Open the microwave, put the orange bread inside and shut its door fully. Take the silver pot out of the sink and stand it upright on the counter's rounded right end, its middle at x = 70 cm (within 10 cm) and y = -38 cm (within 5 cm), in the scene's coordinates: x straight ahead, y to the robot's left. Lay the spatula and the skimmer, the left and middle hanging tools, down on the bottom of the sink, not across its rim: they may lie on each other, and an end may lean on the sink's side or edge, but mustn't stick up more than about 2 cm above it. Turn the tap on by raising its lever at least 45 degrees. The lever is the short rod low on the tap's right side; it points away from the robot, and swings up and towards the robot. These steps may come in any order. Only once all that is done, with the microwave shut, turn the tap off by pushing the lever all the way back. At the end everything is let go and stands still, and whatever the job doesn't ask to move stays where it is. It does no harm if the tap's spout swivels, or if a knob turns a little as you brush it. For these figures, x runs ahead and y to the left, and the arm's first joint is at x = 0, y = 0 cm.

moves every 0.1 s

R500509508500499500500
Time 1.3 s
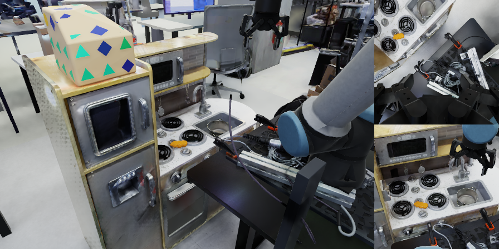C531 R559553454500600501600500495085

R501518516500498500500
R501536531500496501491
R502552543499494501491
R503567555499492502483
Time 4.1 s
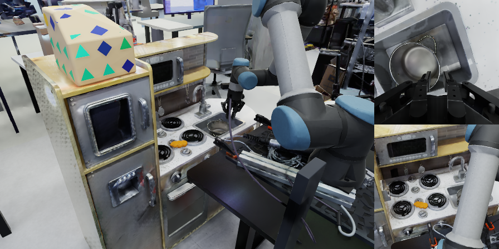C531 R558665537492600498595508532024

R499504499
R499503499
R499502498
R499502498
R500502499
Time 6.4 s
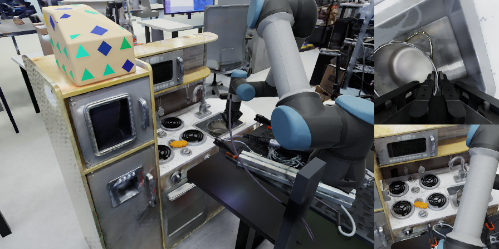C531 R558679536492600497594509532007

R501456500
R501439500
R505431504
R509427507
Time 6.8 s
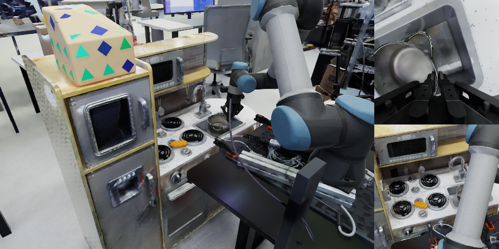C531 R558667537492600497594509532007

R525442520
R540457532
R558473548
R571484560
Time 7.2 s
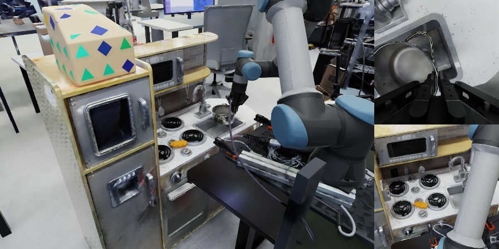C531 R565656543492600496594509532007

R576490572
R578495579
R567498588
R556500594
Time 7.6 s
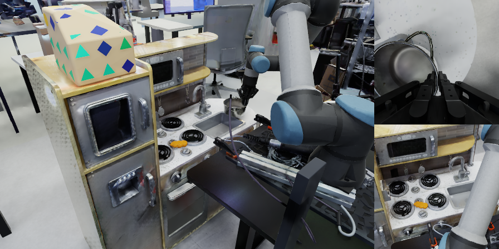C531 R582655562492600497594509532007

R541505589
R529509582
R518515560
R512520540
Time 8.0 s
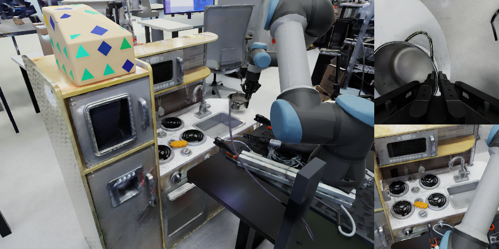C531 R590657581492600497594509532007

R507520523
R505518511
R504513505
R503508502
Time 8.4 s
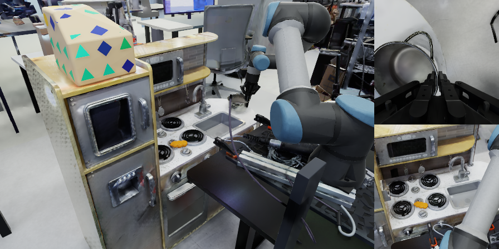C531 R591661585492600497594509532007

R503504502
R503501501
R503500501
R503499501
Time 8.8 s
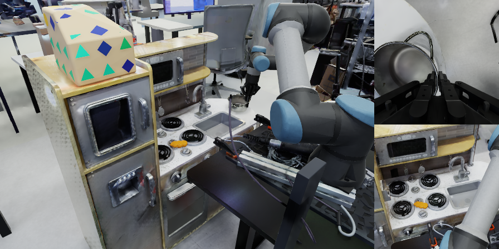C531 R591662585492600497594509532007

R502499500
hold
hold
R499498500500500500521
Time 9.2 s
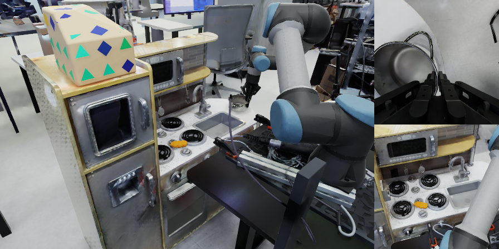C531 R592662585492600497594509532007

R499498500500500500521
R499486500500500500521
R499474500500500500521
R496456500500499501511
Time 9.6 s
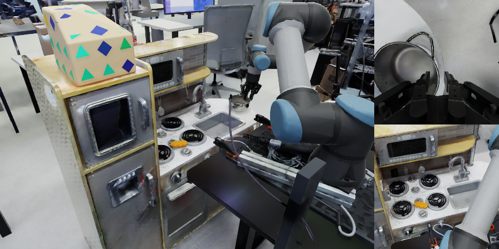C531 R592661585492600497594509532028

R493442499500498503500
R475448498499494510500
R458458497499490518500
R433475496499485528500
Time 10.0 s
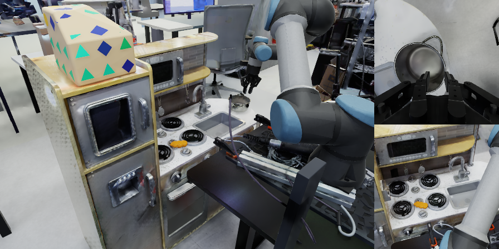C531 R587649585485599496592516536029

R413487495498480537500
R397496495498477543505
R388501494498475547505
R385506493498474548507
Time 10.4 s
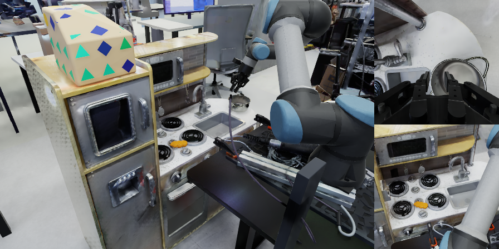C531 R565647584455589488574544551031

R384508492498474548507
R393516490499479540500
R403524487499483533500
R419532486499489522500
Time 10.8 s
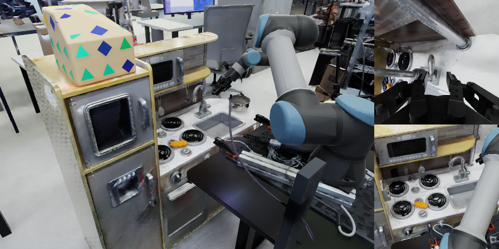C531 R539650582431568477544566561035

R432538484499493513500
R448536485499496507500
R459532487500498504500
R470525490
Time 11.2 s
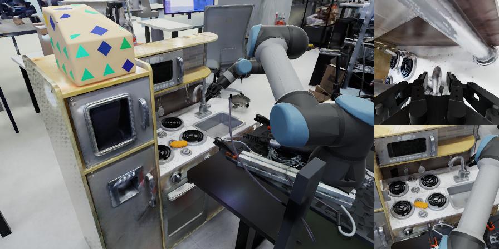C531 R526658579426562473536569563035

R478519492
R485513494
R490509495
R494506496
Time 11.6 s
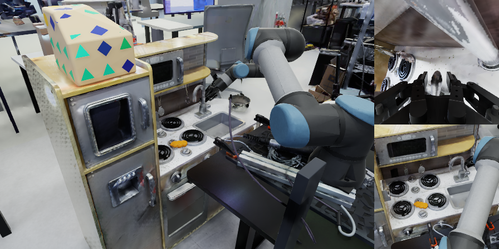C531 R522661578426562474535569563035

R496504497
R497503497
R498502498
hold
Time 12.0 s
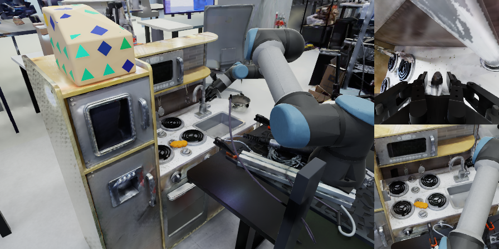C531 R521662577426561473535569563035

hold
hold
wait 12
R502495500503497503500
R502490498506493507500
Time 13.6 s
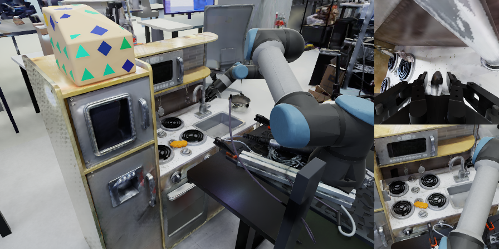C531 R521662577426561473534569564035

R504486497510489511500
R505481495513486515500
R506480494515484517500
R507479493516483518500
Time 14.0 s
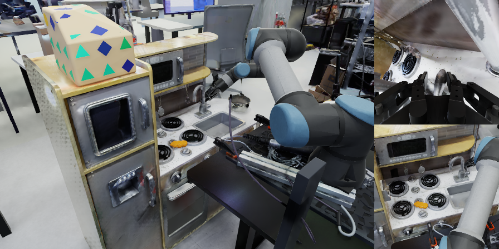C531 R522659575422556470519566573035

R508479491517483518500
R509480490517483518500
R511482489517483519500
R512483488517482519500
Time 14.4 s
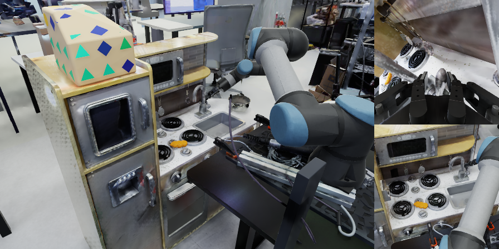C531 R525655573419548466498556583035

R513486487517482519500
R513489486517483519500
R512493487515485516500
R510495489513487514500
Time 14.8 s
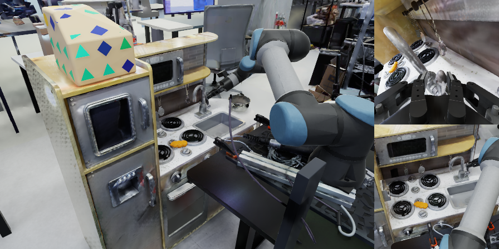C531 R528651570418541460478542588035

R506497495509491510500
R503499501505494507500
R501500503503497504500
R500501503
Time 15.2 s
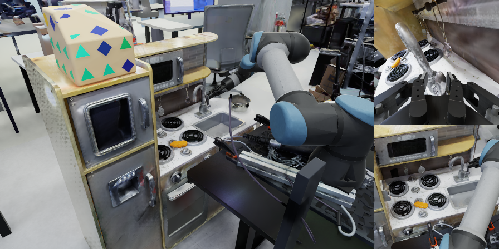C531 R529650570418538457470535589035

R499502502
R499502500
R499502500
R499502499
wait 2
R510495505
R521488510
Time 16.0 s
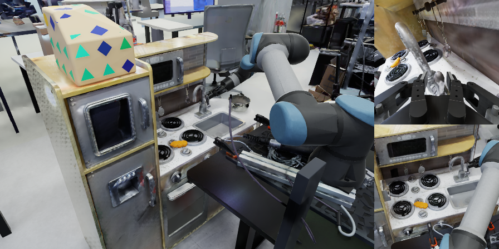C531 R529651570418538457470535589035

R531478509501502499500
R539470507503504498500
R535462487507510496500
R526465482507510496500
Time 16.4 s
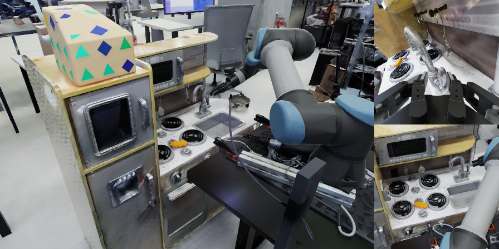C531 R537645571417539461473533590035

R520459462511516494500
R512451443514522493500
R506443428516527491500
R503450437514523493500
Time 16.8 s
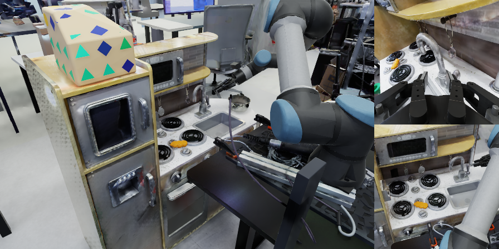C531 R541636561415547478490525596035

R491443431513526493500
R481436426513529493500
R467429424511532493500
R456424422511534494500
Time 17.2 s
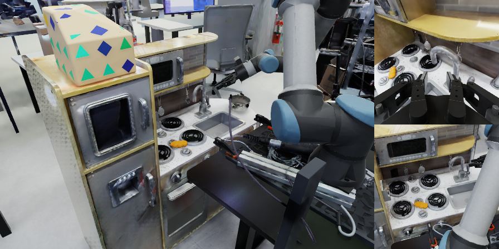C531 R537623546416554502512516598035

R445419421510536494500
R437416419509538495500
R432412418509539496500
R429410418509540497500
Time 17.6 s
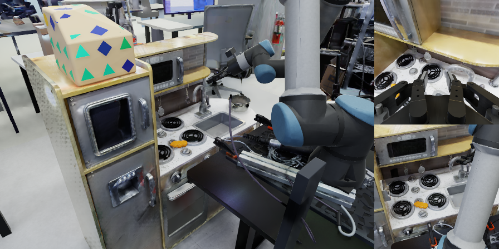C531 R524608529423558527538508592035

R429418429509537498505
R430428441508534499505
R434452469507525500505
R436474493505517501500
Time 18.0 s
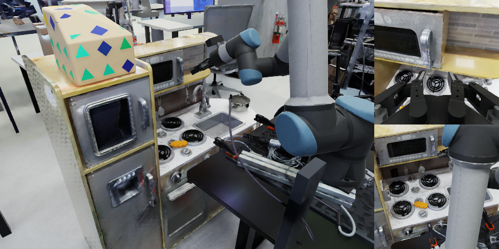C531 R507592515436558550562501578040

R446490508503510501500
R455500517502506501500
R467504517501503501500
R476505515
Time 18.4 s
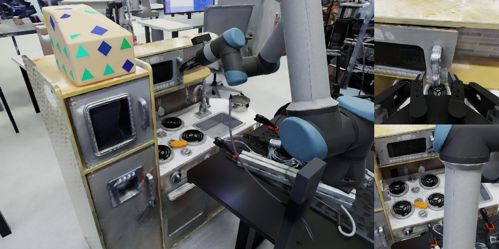C531 R496591518439557555567500574040

R485503510
R491501506
R495500503
R497499502
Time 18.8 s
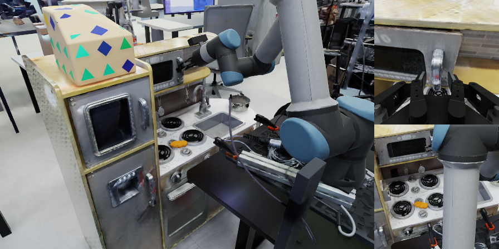C531 R493592520439556555567500574040

R499498501
R499498501
hold
hold
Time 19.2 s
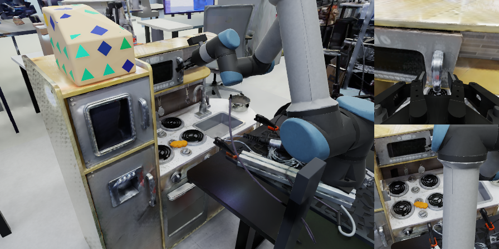C531 R493591520439556556567500574040

R500499499500500500460
R501498498501501500460
R501498498501501500460
R502499497
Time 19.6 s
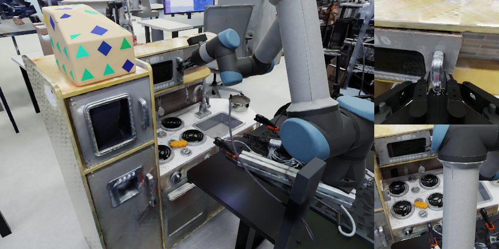C531 R493591520439556556568500574022

R508499487500505500475
R513499478500508500482
R521499460500515500482
R528499445500520500482
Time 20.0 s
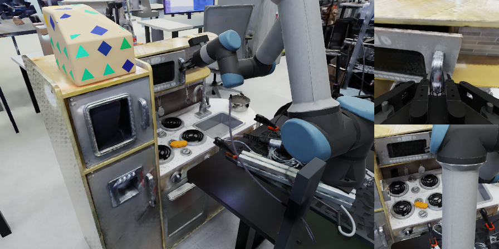C531 R495591517442556559571500570018

R530500430500524500490
R529500420500527500490
R524500413500528500490
R519500409500529500490
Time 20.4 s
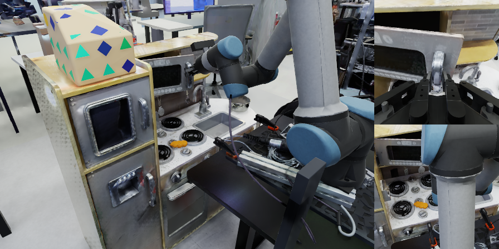C531 R503591499459556572586499551018

R512500406500529500490
R505500405500529501490
R499500411500526501490
R493500418500524501490
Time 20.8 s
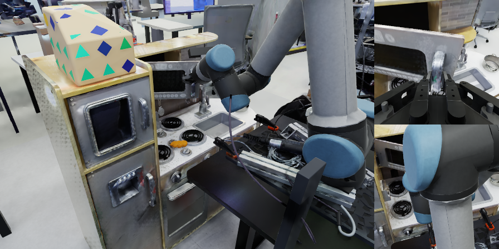C531 R505591478478556580596499527019

R491500433500518500490
R490500446500514500490
R491500460500510500490
R492500471500507500490
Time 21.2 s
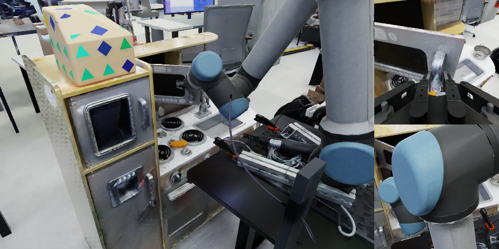C531 R503591464489556582599499513019

R495500481500504500490
R496500489
R497500494
R498500496
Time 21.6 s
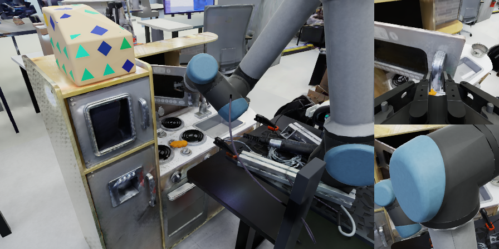C531 R503591461492555583599499510019

R499500498
R499500498
hold
hold
R499500498499500500519
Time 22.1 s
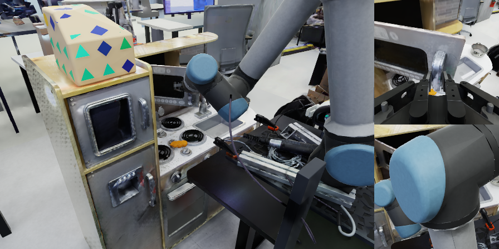C531 R503591461492555583599499510019

R499500498499500500519
R500493488499500500519
R502486478500500500519
R510485471498495500513
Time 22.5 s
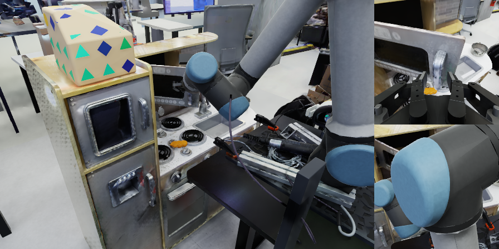C531 R502590459492556582599500510038

R519487467497490499500
R536503474494477497500
R551519482491467496500
R557534502489455494500
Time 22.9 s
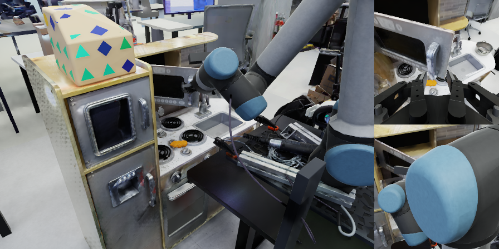C531 R507589453483559579598499522038

R558543518488446493500
R548547541489441492506
R538548560491437492506
R527551576493434492511
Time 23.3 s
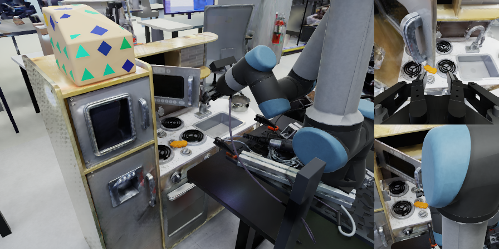C531 R520601459457571555577497564041

R521553589493432493511
R510562593493429495508
R502569595492426498507
R487580586492424502500
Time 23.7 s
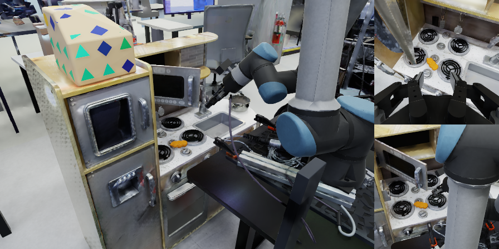C531 R522613475443578527540498592050

R473590575490423507500
R459599561489424511500
R447605547488426514500
R447603532489437514500
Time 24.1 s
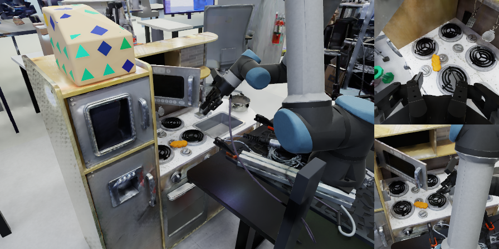C531 R516631490437576487487506599051

R450597518490449513500
R461581506493466509500
R473563498496480506500
R483545495498490503500
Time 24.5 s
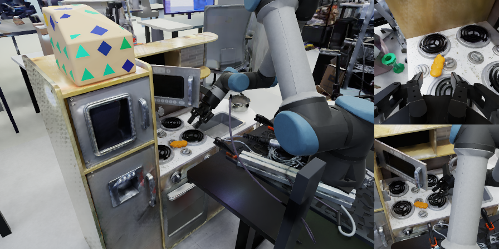C531 R505651493439569461455510589051

R490532495499495502500
R495520496
R497513497
R499508498
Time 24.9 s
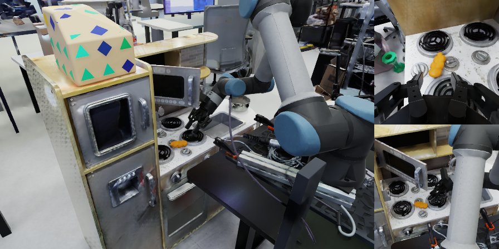C531 R503656492439568459452510587051

R500505499
R500503500
R501503500
R501502500
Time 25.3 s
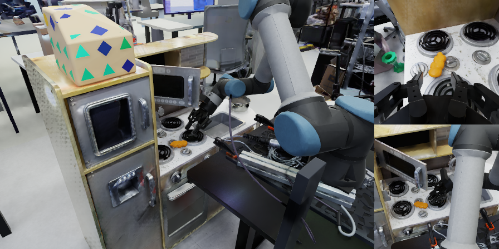C531 R503657492439568459452510587051

hold
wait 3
R495507495
R489515490
R482524484
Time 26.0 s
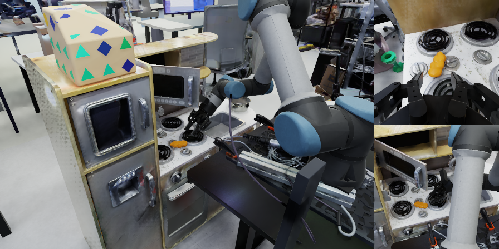C531 R502659491439568459451509587051

R476531479
R476530480
R478527482
R483520486
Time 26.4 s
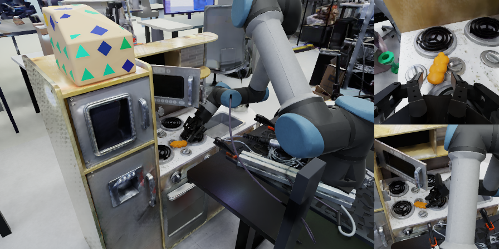C531 R497666487439568459452509587051

R487515490
R491510493
R493507495
R495505496499500499460
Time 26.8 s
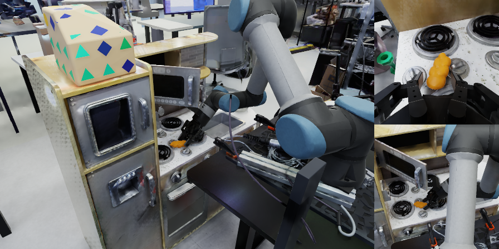C531 R495669485439568459452509587051

R496503497499500499460
R497502498499500499460
R498501499
R499501499500500499463
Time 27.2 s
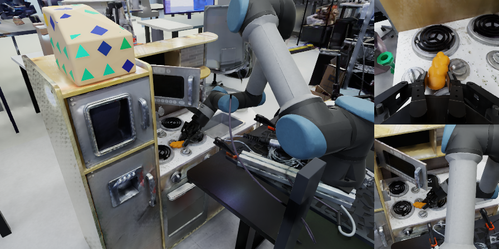C531 R494669485440568459452510587035

R499500499500500500466
R499500499500500500466
R500500499500500500466
R502488500
R503476502
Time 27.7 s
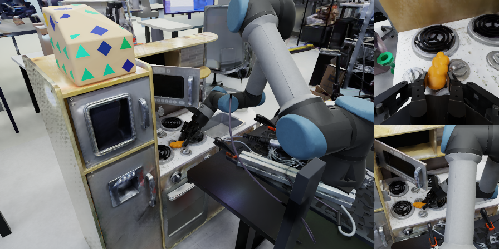C531 R494669485440568458452510587035

R507454506501502500490
R510437510501505501490
R515419518503515502490
R520407525505525503490
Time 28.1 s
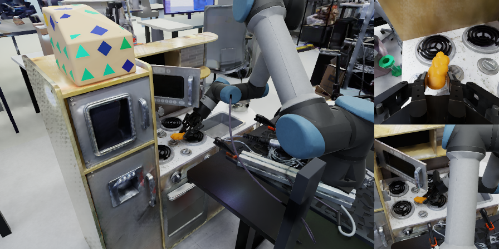C531 R495659486439568460454510588035

R521398532507536505490
R521392536508543506490
R512387536508550510490
R504384534507554513490
